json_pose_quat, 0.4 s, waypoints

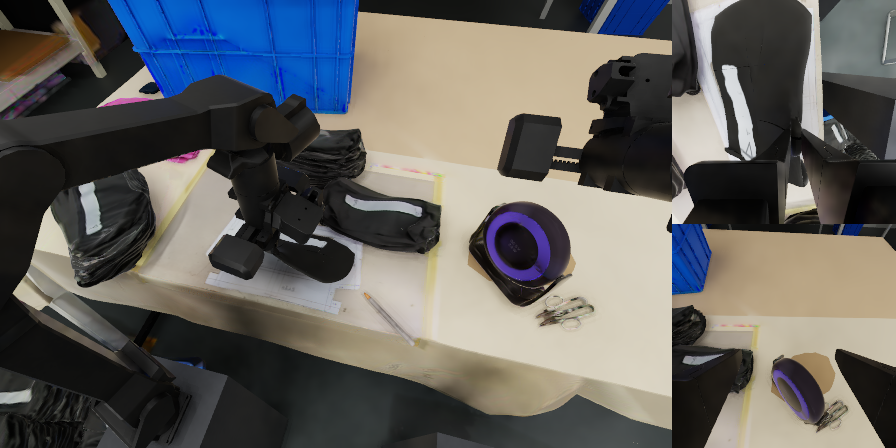R 354 -231 276, 76 -1 -64, 0 -100 1, 86. L 254 139 102, -4 2 -100, -99 15 5, 7. Camera 11 -30 543, 57 14 -81, 23 -97 -1
{"right": {"position": [0.354, -0.231, 0.276], "rotation": [0.005, 0.907, 0.005, 0.421], "gripper": 0.086}, "left": {"position": [0.254, 0.139, 0.102], "rotation": [0.010, 0.652, -0.758, -0.021], "gripper": 0.007}}

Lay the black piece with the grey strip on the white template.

{"left": {"position": [0.248, 0.129, 0.094], "rotation": [0.010, 0.667, -0.745, -0.022], "gripper": 0.000}}
